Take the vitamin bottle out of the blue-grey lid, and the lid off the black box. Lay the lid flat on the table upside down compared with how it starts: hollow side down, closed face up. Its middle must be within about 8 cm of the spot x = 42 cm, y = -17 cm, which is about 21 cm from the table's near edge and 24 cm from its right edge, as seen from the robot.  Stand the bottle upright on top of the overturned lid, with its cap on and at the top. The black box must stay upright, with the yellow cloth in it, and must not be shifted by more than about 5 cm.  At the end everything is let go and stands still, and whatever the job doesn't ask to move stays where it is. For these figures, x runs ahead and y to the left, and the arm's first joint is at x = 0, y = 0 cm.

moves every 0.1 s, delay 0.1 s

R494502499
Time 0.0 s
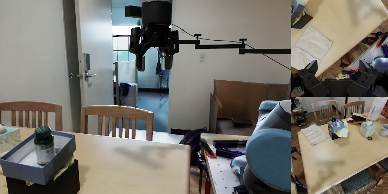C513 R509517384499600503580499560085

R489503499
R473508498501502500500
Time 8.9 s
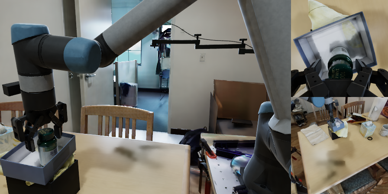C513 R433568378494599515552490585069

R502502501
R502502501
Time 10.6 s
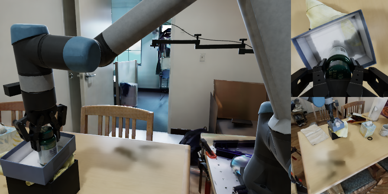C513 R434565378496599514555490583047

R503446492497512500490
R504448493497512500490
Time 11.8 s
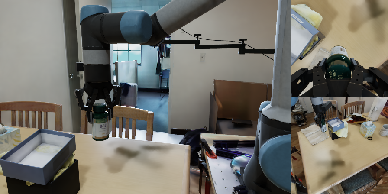C513 R470556394501600501586499551047

R511567505499503500490
R505570502
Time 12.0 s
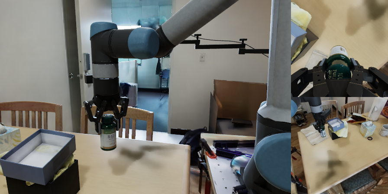C513 R475570396500600500588500547047

R500566499
R501561500
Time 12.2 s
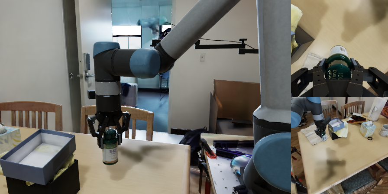C513 R475582396500600500588500547047

R501545500
R501533500
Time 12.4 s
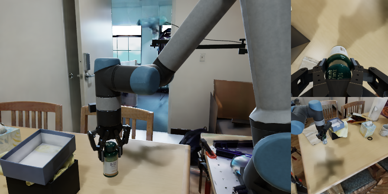C513 R475592396500600500588500547047

R501520500
R501516500
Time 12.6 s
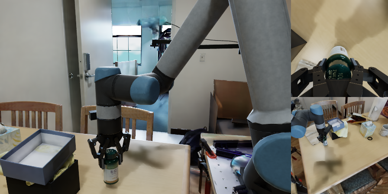C513 R475595396500600500588500547047

R501509499
R501504499
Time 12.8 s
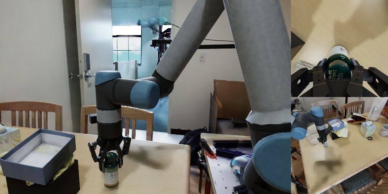C513 R475598396500600500588500547047

hold
hold
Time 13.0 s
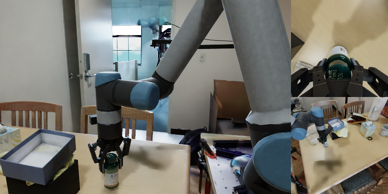C513 R475598396500600500588500547047

R500501500500500500523
R500501500500500500523
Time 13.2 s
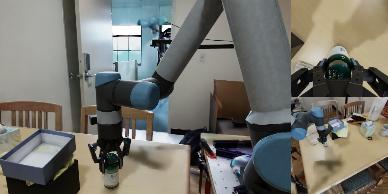C513 R475598396500600500588500547047

R500493500500500500523
R500486500500500500516
